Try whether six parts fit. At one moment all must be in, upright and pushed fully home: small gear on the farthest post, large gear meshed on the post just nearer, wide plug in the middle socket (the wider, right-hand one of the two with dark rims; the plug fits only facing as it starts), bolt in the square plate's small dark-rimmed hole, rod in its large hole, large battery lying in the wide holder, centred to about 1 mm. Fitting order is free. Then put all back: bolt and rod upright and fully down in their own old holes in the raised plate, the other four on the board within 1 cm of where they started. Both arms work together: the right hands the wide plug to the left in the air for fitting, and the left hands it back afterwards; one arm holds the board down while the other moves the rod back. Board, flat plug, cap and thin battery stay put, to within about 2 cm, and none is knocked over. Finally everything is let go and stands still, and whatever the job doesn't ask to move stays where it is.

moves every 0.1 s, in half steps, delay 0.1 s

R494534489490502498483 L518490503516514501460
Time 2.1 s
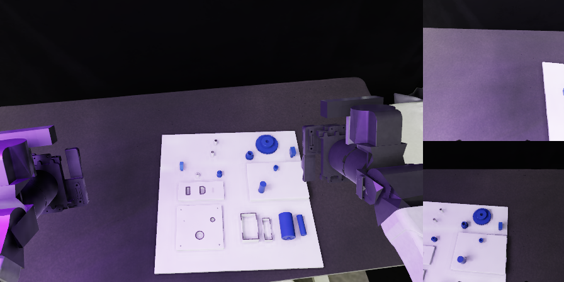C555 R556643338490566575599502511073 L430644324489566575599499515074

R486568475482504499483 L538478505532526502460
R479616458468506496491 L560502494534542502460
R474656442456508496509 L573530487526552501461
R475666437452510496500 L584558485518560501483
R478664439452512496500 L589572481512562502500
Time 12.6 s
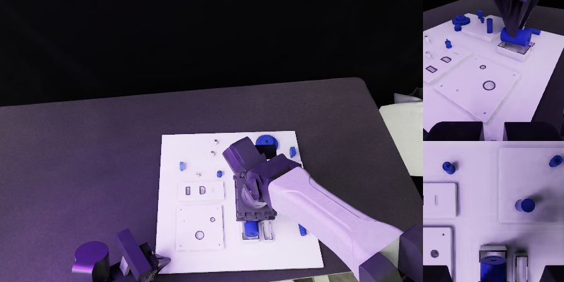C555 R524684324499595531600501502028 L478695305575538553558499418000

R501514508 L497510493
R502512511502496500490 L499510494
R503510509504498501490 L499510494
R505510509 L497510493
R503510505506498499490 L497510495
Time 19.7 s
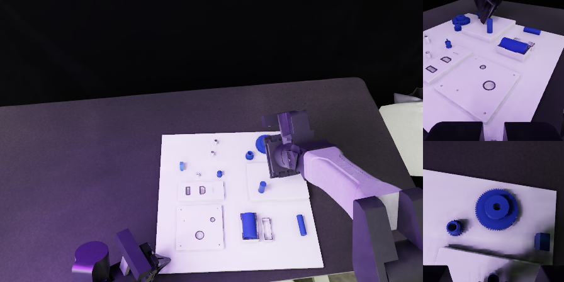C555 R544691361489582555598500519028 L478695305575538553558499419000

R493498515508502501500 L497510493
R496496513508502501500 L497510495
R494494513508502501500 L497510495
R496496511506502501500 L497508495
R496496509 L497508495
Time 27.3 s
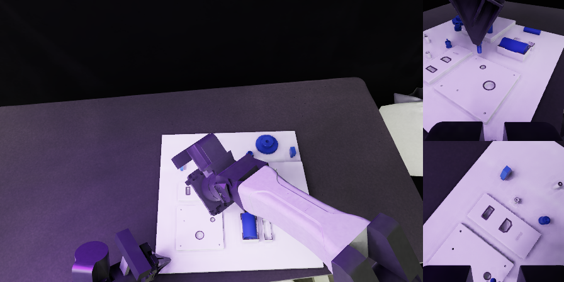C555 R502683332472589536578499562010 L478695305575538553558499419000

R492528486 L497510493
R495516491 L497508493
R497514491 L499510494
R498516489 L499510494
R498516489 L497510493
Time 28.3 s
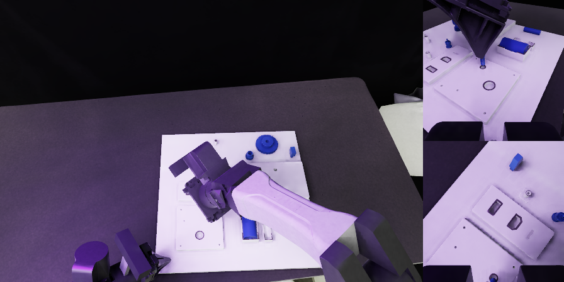C555 R501687330472590533577500563010 L478695305575538553558499419000

L497510493
L497510495
R502500500498500498491 L497510493
R502500500497500495491 L497510493
R504500501493500495491 L497508493
R504496501493500493491 L497508493
R502492502493500493491 L497510493
R504490503493500493491 L499510494
R506492503493500493491 L497510493
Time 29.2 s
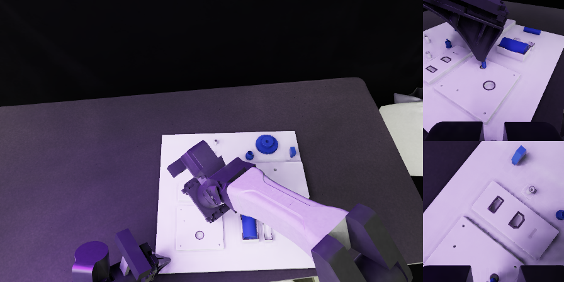C555 R501689329476592530577500563010 L478695305575538553558499419000

R508494501494502491491 L497510495
R508494499495502493491 L497510495
R506492501 L499508494
R506492501 L497510493
R503490505 L497510495
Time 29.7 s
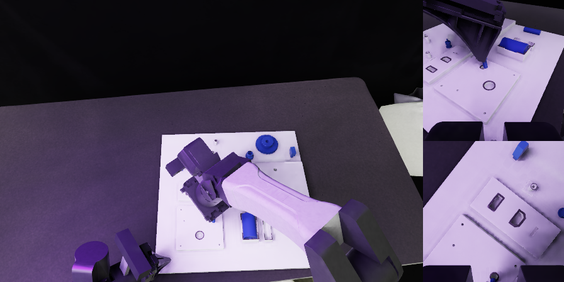C555 R502689329479594526577500563010 L478695305575538553558499419000

R501490504 L497510495
R501492506 L497508493
R501496504 L497510493
R504498503 L497510493
L497510493
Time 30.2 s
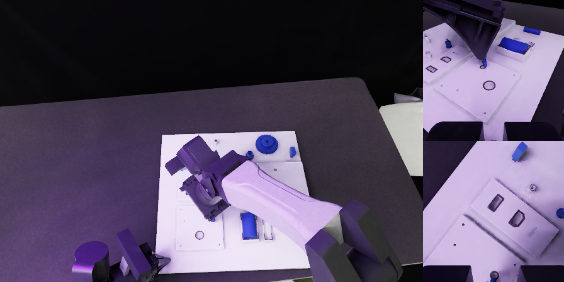C555 R502688329479594526578500563010 L478695305575538553558499419000

L497510493
L497510493
L499510494
L497510493
R498502500 L497508493
R496506499500498500491 L497510495
R496508499 L497510493
R500510502 L497508493
R500508502 L497510493
R498508502 L499508494
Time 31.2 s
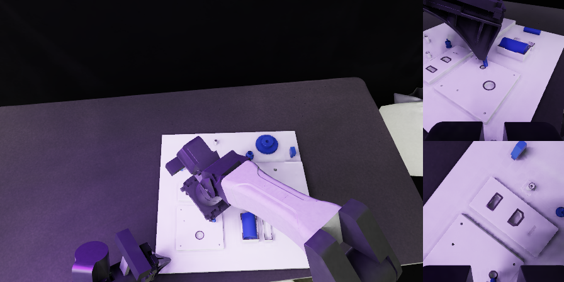C555 R502688329480595526578500563010 L478695305575538553558499419000

R498506502 L497510493
R498506502 L497510493
R498506502 L497510495
R498506502 L497510493
R498506502 L497510493
R500504502 L497510493
R500504500 L499510494
R500504498 L497508493
R501504496 L497508495
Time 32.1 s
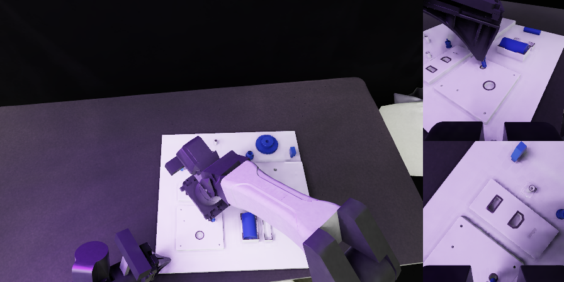C555 R502689330479594526578500563010 L478695305575538553558499419000

R503504496 L497510495
R503504496 L497510493
R503502496 L497510493
L497510493
L499508494
L499508494
R500502500 L497510493
R498504500 L497510495
R498504502 L497510495
R496506501 L497508495
R495506503 L497508495
R493508503 L497510495
R493508503 L497510493
R493508503 L497510495
R493508503 L497510495
R493508503 L497510493
R493508503 L497508493
R493508503 L497510493
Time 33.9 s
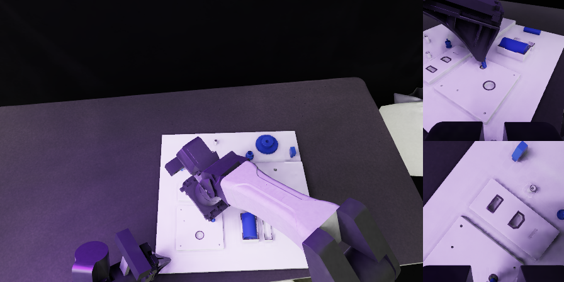C555 R502689330479594526577499563010 L478695305575538553558499419000

R496508501 L497510493
R494506501 L497510493
R496506501 L499510494
R496506499 L497510493
R498506500 L497508493
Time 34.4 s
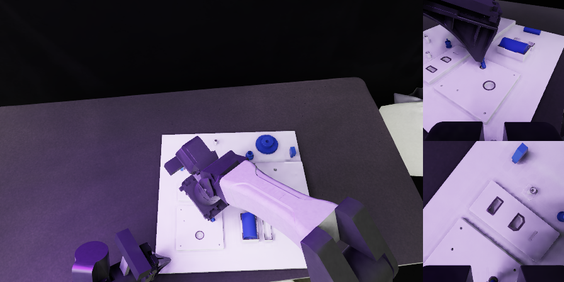C555 R501689330479594526577499563010 L478695305575538553558499419000

R501504496 L497510495
R503498494 L497510493
R503496494 L497510493
R503498494 L497510493
R503498494 L499508494
R503498494 L499510494
R503498494 L497510493
R503498494 L497510495
R505498495503500505491 L497510495
R505498495507500507491 L497510495
R507498495510500510491 L497508495
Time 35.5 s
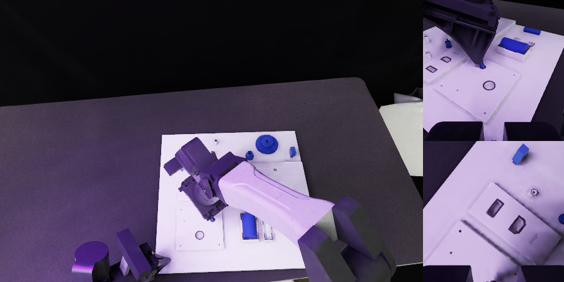C555 R501690331478594528577499563010 L478695305575538553558499419000

R507500495510500510491 L497510495
R507500495510500510491 L497510493
R509500495511502508491 L497510495
R504498499509500508491 L497510493
R502502500505500505491 L497508493
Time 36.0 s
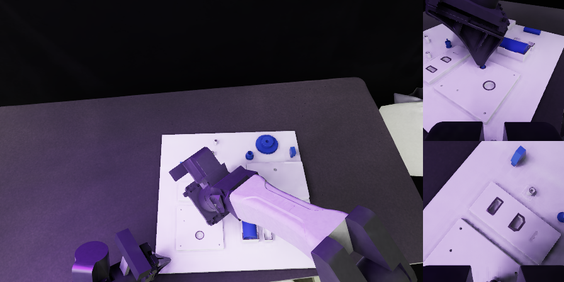C555 R501691330473590535577499563010 L478695305575538553558499419000

R502500500 L499510494
R502498500 L497510493
L497508495
L497508495
L497510493
L497510493
L497510493
L499510494
L499510494
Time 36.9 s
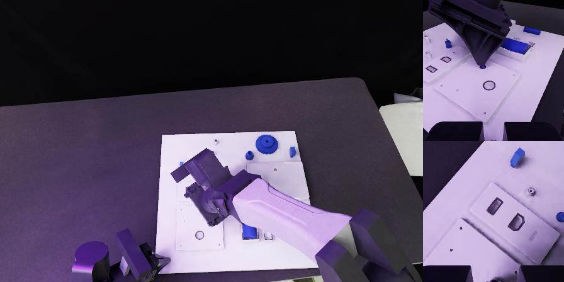C555 R501691330471589536578499563010 L478695305575538553558499419000

L497510495
L497510495
L497508495
L497510493
L497510495
L497510495
R500494500500500500519 L497510493
R500490500500500500519 L497510493
R500490500500500500518 L497510493
R497488506 L497510495
R497450508509502508500 L497510495
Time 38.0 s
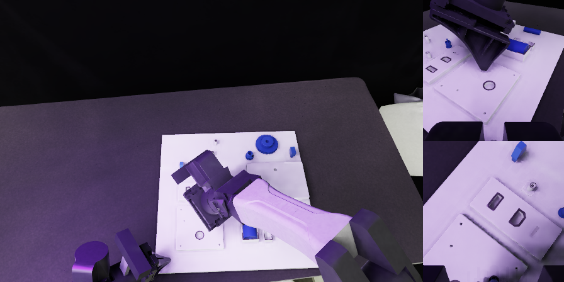C555 R502692328472590534577500563029 L478695305575538553558499419000

R501412508514502511500 L497510493
R501394514523504518500 L497508493
R500390524530504524500 L497510493
R540418540527516519506 L497510493
R580448553522528514506 L499510494
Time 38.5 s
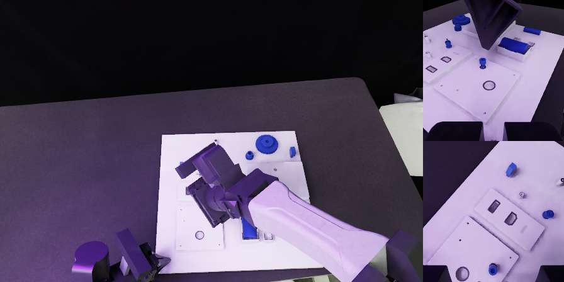C555 R504680328467585541578500563029 L478695305575538553558499419000

R618480570511540508505 L497510493
R632496580506546503500 L497510493
R610500580509540504500 L497510495
R587502572513532504500 L499510494
R554514552511520504500 L497510493
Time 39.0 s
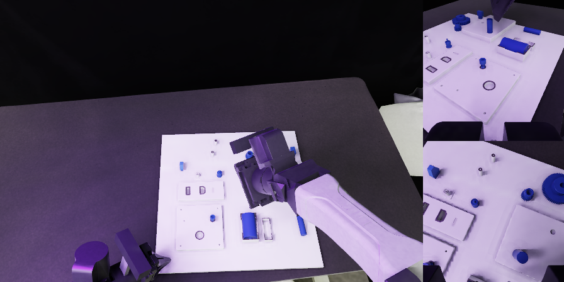C555 R529679338478584550592501539034 L478695305575538553558499419000

R533518540511514504500 L497508495
R512510535511508504500 L497510495
R501502531511504504500 L497510493
R494492532511502504500 L497510493
R494488532511502504500 L497510493
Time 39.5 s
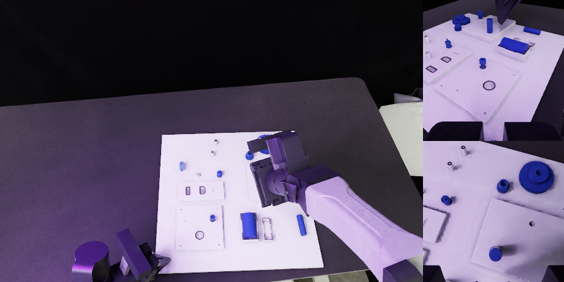C555 R536684340482583552595501532034 L478695305575538553558499419000

R495488528509502504500 L497510493
R495490526510502502500 L497510493
R496490524508502501500 L497510493
R497490518506502501500 L497508493
R498490514 L497510493
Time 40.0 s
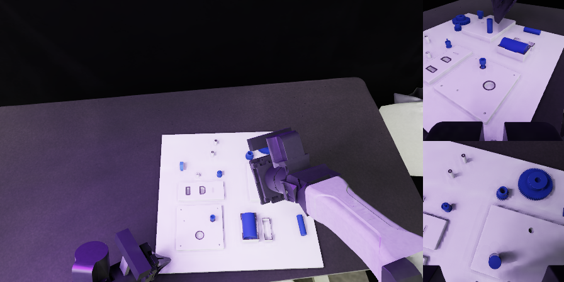C555 R535683342481582555595501532034 L478695305575538553558499419000

R500490510 L497510493
R498488510 L499510494
R499492506 L499510494
R500496502 L497510493
L495510495
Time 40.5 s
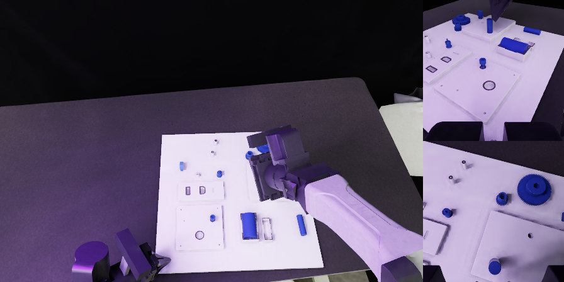C555 R534682344480580556595501532034 L478695305575538553558499419000

L497510495
L497508493
L497510493
L497510495
R498510512500500500500 L497510493
R493518525502500500500 L497510493
R492526531 L497508493
R492524531502500498500 L499510494
R494516523 L499510494
R494506521 L497510493
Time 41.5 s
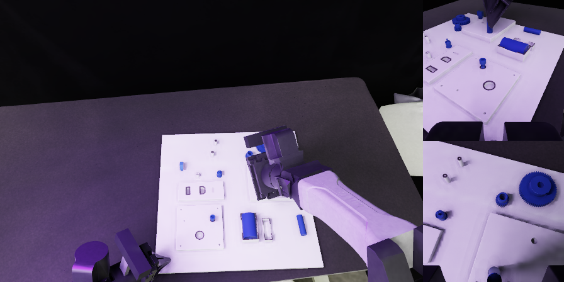C555 R534687346482582555595501531034 L478695305575538553558499419000

R495504515 L497510495
R496506513 L497508495
R496504511 L497510495
R497504508 L497510495
R499502504 L497508495
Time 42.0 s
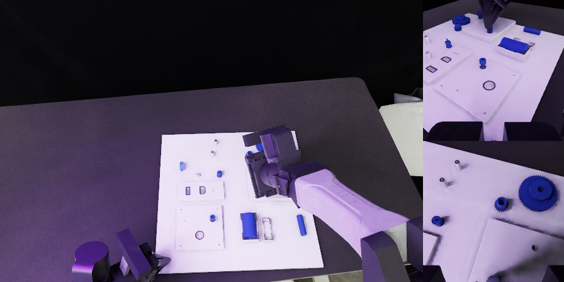C555 R533689348482581556595500531034 L478695305575538553558499419000

R497500504 L497510493
L497510495
L497508493
L497508493
L497510493
L497510493
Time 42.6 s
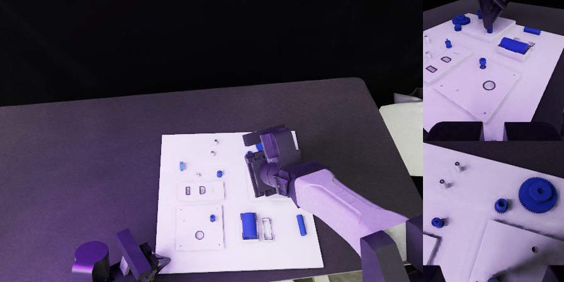C555 R533688349481580557595500531034 L478695305575538553558499419000

L497510493
L497510493
L499510494
L499510494
R502500500500498500466 L497510493
R502500500500498500466 L497510495
R500500498500498500479 L497508495
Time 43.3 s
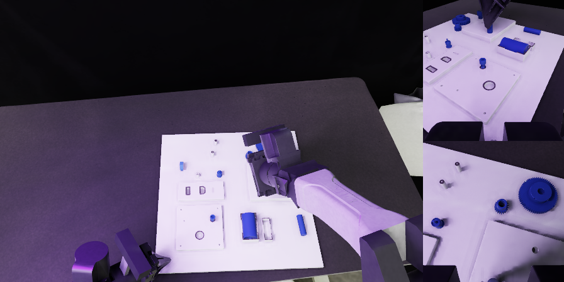C555 R533689349481580557595500531017 L478695305575538553558499419000

R500502498500500500487 L497510495
R500500498500500500487 L497510495
R500502498500500500487 L497510495
L497510493
L497510493
L497510493
L497510493
R498498498 L497508493
R498494498 L497510493
R496492497 L497510493
R496488497 L497510493
R498484498 L499510494
R498478500 L499508494
R498470500 L497508493
R498462500 L497510495
R498458500 L497510495
R500458498 L497508495
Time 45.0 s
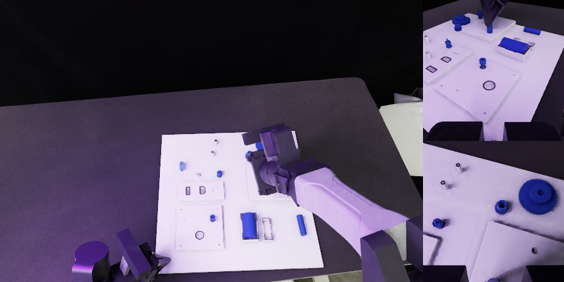C555 R533687349481581556595500531014 L478695305575538553558499419000

R500456498 L497508495
R501454496 L497510495
R500458498 L497510493
R500464498 L497510495
R500470498 L497508495
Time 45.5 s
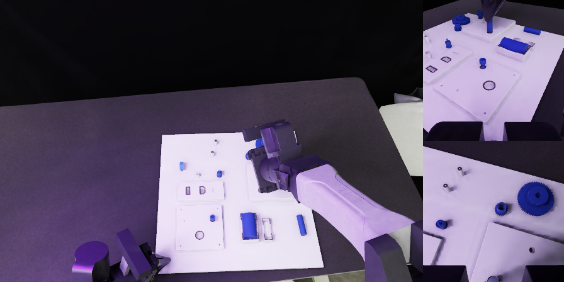C555 R533685349482581556595500531014 L478695305575538553558499419000

R500472498 L497510493
R500472500 L497510493
R500470500 L497510493
R500472502 L497510493
R500482500 L497510493
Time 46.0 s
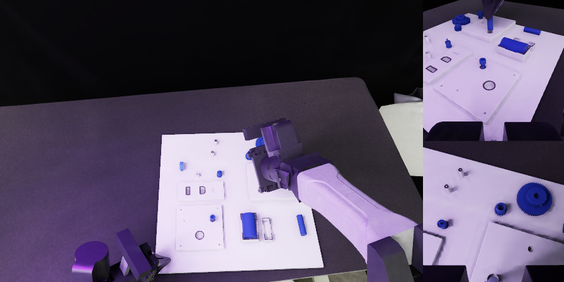C555 R533683349482581556595500531014 L478695305575538553558499419000

R500494498 L499510494
R501504496 L499510494
R499506496 L497510493
R498506498 L497510495
R498504500 L497510495
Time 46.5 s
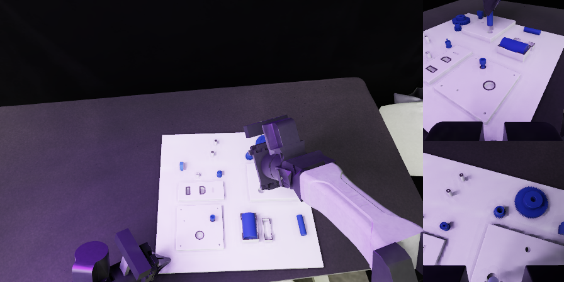C555 R533680349482580557595500531014 L478695305575538553558499419000

R498504502 L497510495
R498504500 L497510495
R498504500 L497510495
R498504502 L497510495
L497510495
R500504502 L497508493
R500504502 L497510493
R486474498502496500490 L497510493
R472444495504492501490 L497510493
R437446466498478498490 L497510493
R410456437494468497490 L497510493
R391478407489460494490 L497510493
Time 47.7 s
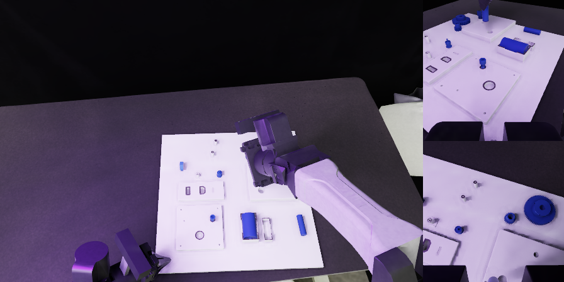C555 R526675348478580556593500537014 L478695305575538553558499419000

R389490395485456491490 L499510494
R396496398484458489490 L499510494
R401498403484460489490 L497508493
R421522421486468489490 L497510495
R441548433486474489490 L497510495
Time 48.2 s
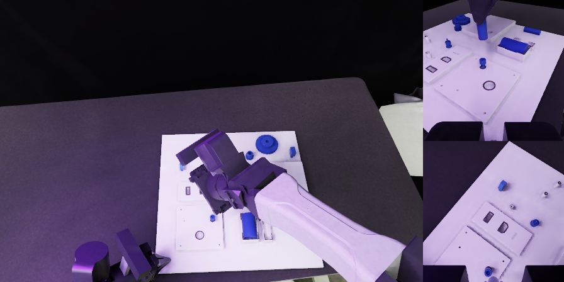C555 R501672329466584543577499563014 L478695305575538553558499419000

R470562454488484490490 L497510493
R483562469489490492490 L497508495
R494558477491492494490 L497510495
R493554481492494497490 L497510495
R492540486494494499490 L497510495
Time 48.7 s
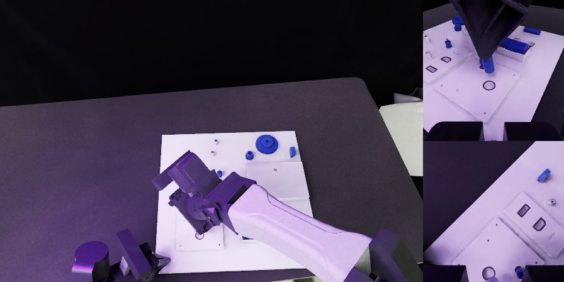C555 R494681321467588534571499571014 L478695305575538553558499419000

R493526493 L497510493
R497518495 L497508493
R499514496 L497508493
R499514496 L497510493
R501514494 L497510493
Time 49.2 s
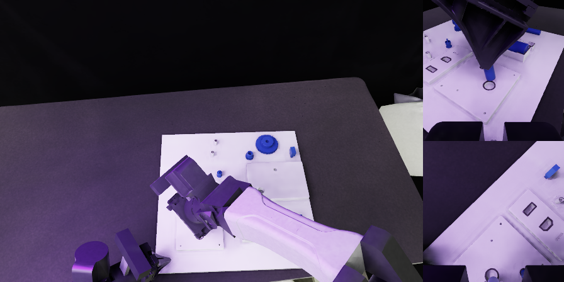C555 R494683321467588533570499572014 L478695305575538553558499419000

R501514494 L497510493
R501510496 L497510493
R500506498 L497508493
L497510493
L497510493
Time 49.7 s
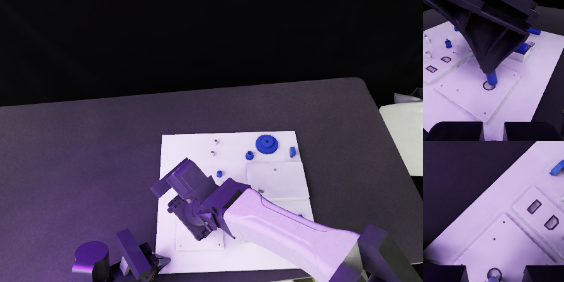C555 R494685320466589532569501572014 L478695305575538553558499419000

L499510494
L499508494
R502504500 L497510493
R502508500 L495510495
R502510500 L497510495
R502510502 L497508493
R501510504 L497508493
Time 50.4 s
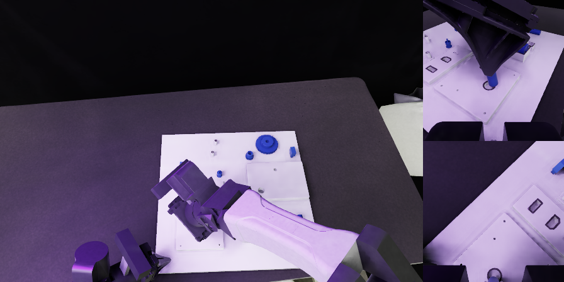C555 R494686319466589531569501572014 L478695305575538553558499419000

R501508504 L497510495
R499506504 L497510493
L497510493
L497508493
L499508494
